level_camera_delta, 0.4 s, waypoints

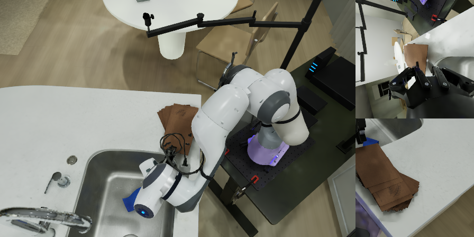R -14 981 464, 26 49 83, -13 87 -48, 36. Camera 1039, 0 84 55, 100 -1 0

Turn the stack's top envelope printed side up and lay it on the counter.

R508516522500500502500
